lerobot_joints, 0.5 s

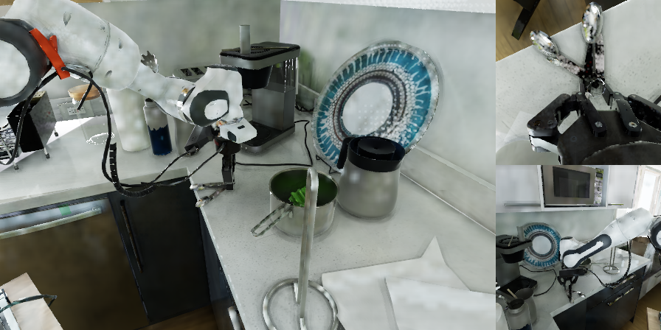R joints 0 25 -1 -101 1 127 48, 659 -18 17, 0 1 -100, 78 63 0, 36. Camera 143 -567 531, 63 58 -52, 67 -75 -2
{"j1.pos": -0.4, "j2.pos": 25.2, "j3.pos": -1.4, "j4.pos": -100.6, "j5.pos": 0.6, "j6.pos": 126.9, "j7.pos": 48.1, "grip.pos": 41}

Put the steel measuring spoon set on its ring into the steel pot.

{"j1.pos": -0.3, "j2.pos": 24.5, "j3.pos": -1.8, "j4.pos": -101.9, "j5.pos": 0.3, "j6.pos": 127.3, "j7.pos": 48.2, "grip.pos": 0}
